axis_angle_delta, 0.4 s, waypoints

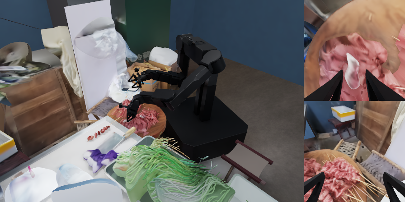R 445 -233 206, 94 1 -35, 1 -100 0, 99. L 551 25 65, 42 -2 -91, -27 -96 -10, 39. Camera 843 1303 1116, -29 -77 -56, -94 35 0

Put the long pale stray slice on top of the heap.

left position: -1.8 3.1 4.6; rotation: 0.15 0.39 -0.91 10.8; gripper: 4.9
